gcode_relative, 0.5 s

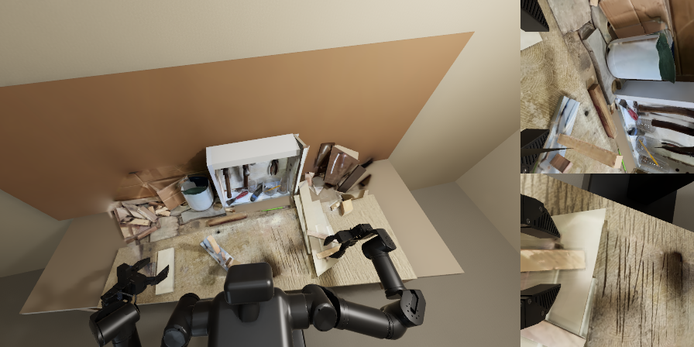R 278 -430 110, -10 46 -88, 98 21 0, 59. L 263 442 233, 74 -33 -59, -39 -92 3, 108. Camera -57 -53 1244, 63 -3 -77, -8 -100 -3

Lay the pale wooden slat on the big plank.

T1 G91 G1 X-0.8 Y-2.6 Z-33.3 A0.0 B0.0 C0.0 S57.8
